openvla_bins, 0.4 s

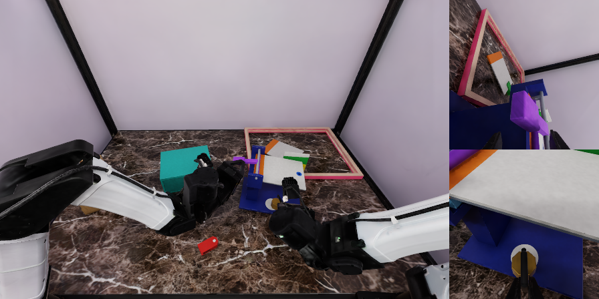R 166 167 565, -8 -21 98, 100 -7 6, 6. L 42 57 588, 54 -45 71, 27 -70 -66, 42. Camera 581, -1 -76 -65

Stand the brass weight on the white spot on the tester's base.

127 126 138 125 130 130 0 128 128 128 128 128 128 119
